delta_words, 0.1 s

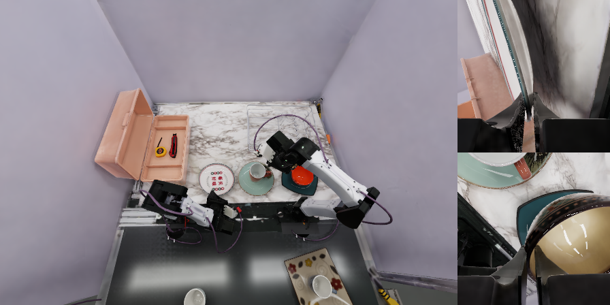R 237 750 336, -10 96 24, 44 -18 88, 7. L -82 916 272, 18 49 86, -10 87 -48, 9. Camera 950, 0 87 49, 100 0 0

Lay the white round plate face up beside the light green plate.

R right 0 tipaway 0 close 7 L left 5 down 8 near 2 tipnear 2 ccw 1 tipleft 1 open 8
